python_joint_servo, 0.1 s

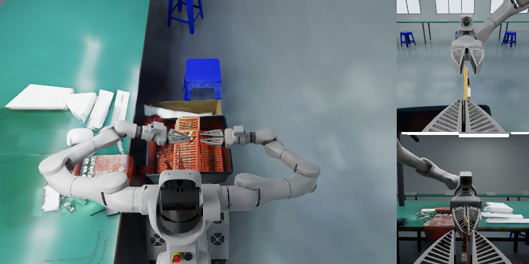R joints -8 -82 -81 -100 74 36 67, 370 -91 126, 0 100 -1, 100 0 0, 23. L joints -8 81 84 -122 -57 -6 -44, 379 -8 101, 0 -94 -33, -100 0 -1, 1. Camera -178 -40 1203, 48 -2 -88, -2 -100 2
right.servo_j([-0.146, -1.431, -1.411, -1.743, 1.295, 0.635, 1.169])
right.gripper.move(0.023)
left.servo_j([-0.142, 1.421, 1.471, -2.121, -1.003, -0.101, -0.764])
left.gripper.move(0.001)

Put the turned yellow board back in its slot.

right.servo_j([-0.199, -1.408, -1.431, -1.744, 1.356, 0.735, 1.200])
right.gripper.move(0.024)
left.servo_j([0.052, 1.428, 1.400, -2.076, -1.050, -0.327, -0.794])
left.gripper.move(0.000)
